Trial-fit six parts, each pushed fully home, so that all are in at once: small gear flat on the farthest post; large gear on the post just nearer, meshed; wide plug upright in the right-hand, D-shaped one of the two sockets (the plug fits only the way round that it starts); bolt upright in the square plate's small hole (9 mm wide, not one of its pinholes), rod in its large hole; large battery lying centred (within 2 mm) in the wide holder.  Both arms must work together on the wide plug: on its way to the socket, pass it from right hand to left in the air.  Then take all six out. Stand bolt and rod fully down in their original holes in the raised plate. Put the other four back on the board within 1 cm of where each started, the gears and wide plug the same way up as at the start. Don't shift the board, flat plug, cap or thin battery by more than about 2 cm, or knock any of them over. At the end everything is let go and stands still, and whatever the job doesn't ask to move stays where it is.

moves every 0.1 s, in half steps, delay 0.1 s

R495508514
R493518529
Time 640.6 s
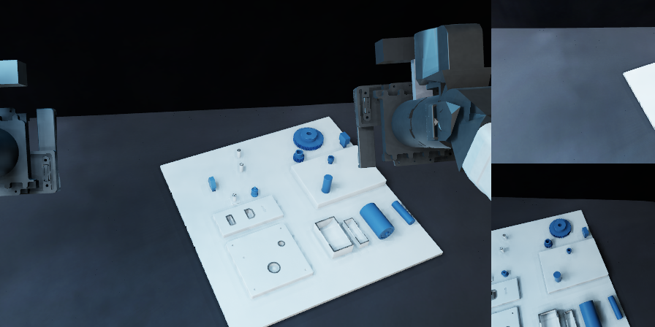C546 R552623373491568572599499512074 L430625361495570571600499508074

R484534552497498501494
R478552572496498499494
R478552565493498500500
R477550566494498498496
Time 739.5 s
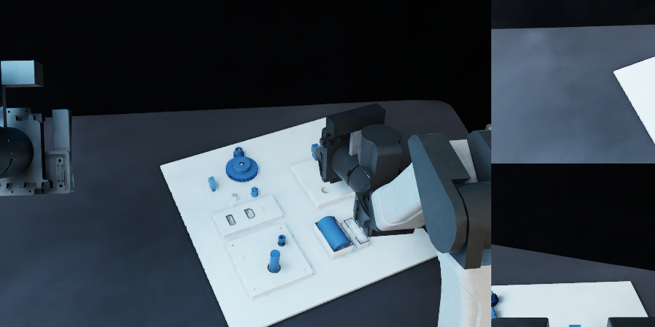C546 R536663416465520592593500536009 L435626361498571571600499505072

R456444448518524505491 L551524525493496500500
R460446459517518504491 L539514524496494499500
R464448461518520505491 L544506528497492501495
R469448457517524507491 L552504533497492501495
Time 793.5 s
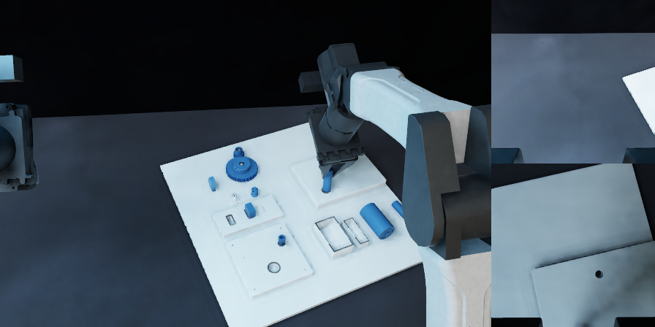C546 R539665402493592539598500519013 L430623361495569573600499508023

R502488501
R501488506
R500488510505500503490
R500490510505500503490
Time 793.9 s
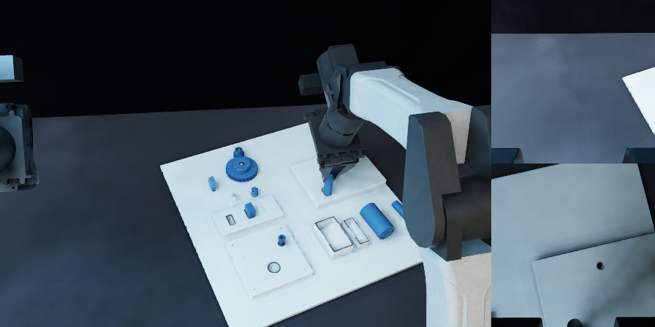C546 R539664400493593537598500519013 L430623361495569573600499508023

R500492510
R500494510
R500496510
R499496509
R497496508
R497496508
R499496509
R499496509
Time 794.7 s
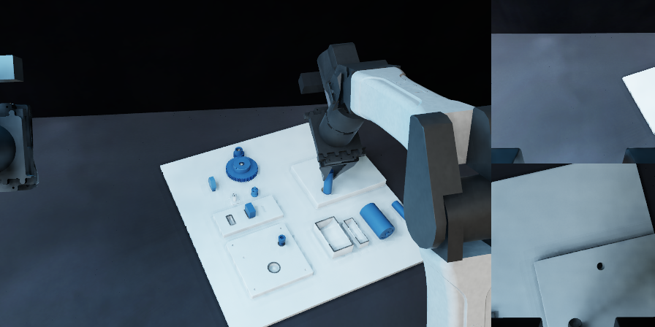C546 R539664400492592537598500519013 L430623361495569573600499508023

R499496509
R499496509
R500496507
R500496507
R501498506
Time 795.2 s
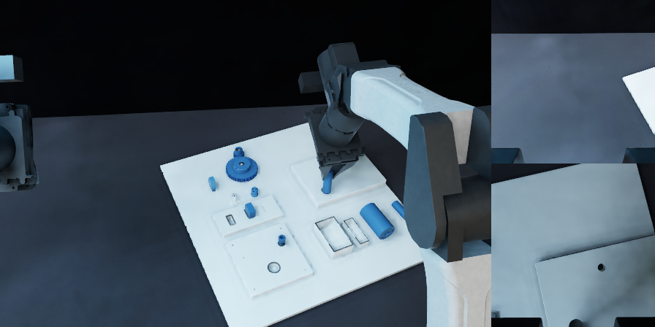C546 R539663400492592538598501519013 L430623361495569573600499508023

R501498506
hold
hold
hold
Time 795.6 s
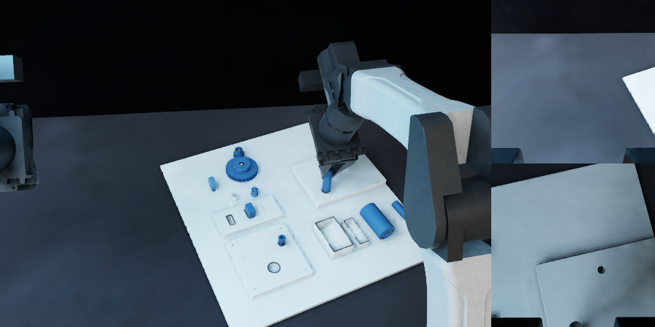C546 R539663401492592539598501519013 L430623361495569573600499508023

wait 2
R504506498
R506510499
R506516499
R504520498
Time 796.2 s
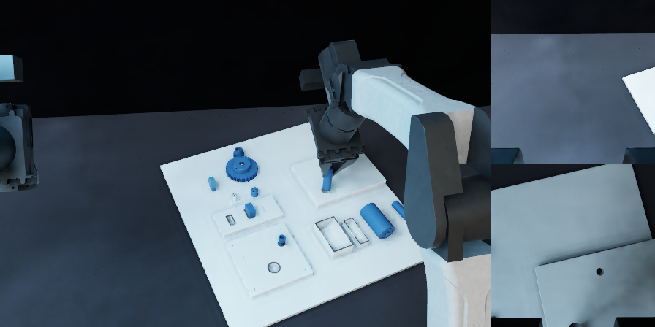C546 R539663402492591540598501519013 L430623361495569573600499508023

R502522497
R501524496
R502526494
R501526496494500498490
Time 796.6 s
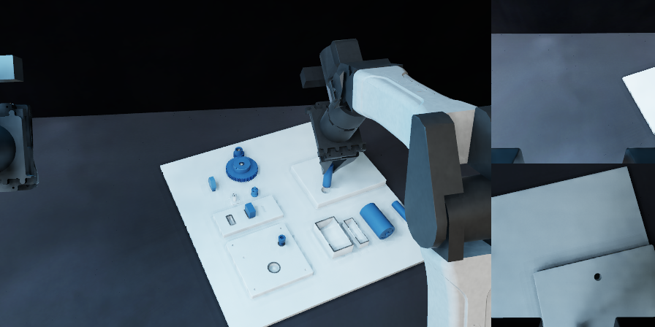C546 R539662403491591542598501519013 L430623361495569573600499508023

R501526496494500498490
R501528496494500498490
R501528496494500498490
R501528496494500498490
R502528494494500498490
R502528494492500497490
R500528493492500497490
R501528491492500497490
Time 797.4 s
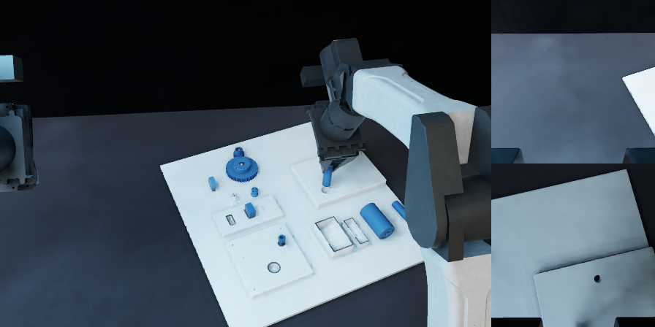C546 R539663403491590542598501519013 L430623361495569573600499508023

R500524493494500498490
R502514494
R502510494
R502510494
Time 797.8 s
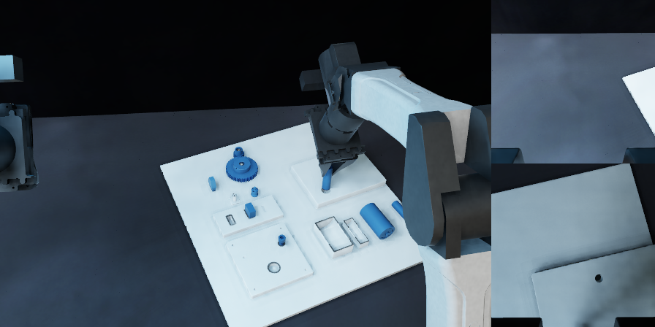C546 R539664403491591541598501519013 L430623361495569573600499508023

R502510494
R499510494
R499510494
R499510494
R499510494
R499510494
R501510496
R499510494
R499498497
R499486502500500500490
R501484496
R500482490498498499490
R498482484
R500482483
R500484483
R501488484
R501488484
R501488484
R501488484
R501488484
R501488484
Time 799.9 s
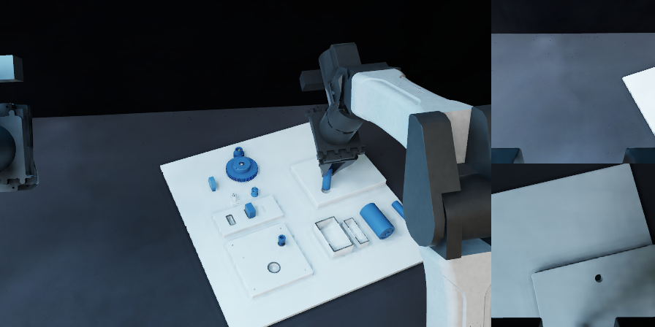C546 R539664403491591541598501519013 L430623361495569573600499508023

R501488484
R502488487
R501490488
R501488491
